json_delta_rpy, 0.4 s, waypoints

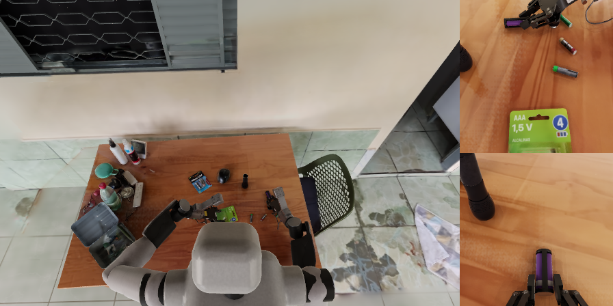R 461 -202 18, 79 26 -56, 32 -95 0, 21. L 373 64 17, 16 -62 -77, -97 -26 0, 50. Camera -98 1 1250, 57 0 -82, -2 -100 -2

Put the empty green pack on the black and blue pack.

{"right": {"position": {"x": 0.0, "y": -0.3, "z": 23.5}, "grip": 0.00}, "left": {"position": {"x": 23.4, "y": 14.8, "z": 37.2}, "rotation": {"roll": 0.1, "pitch": 0.2, "yaw": -0.1}, "grip": 0.42}}
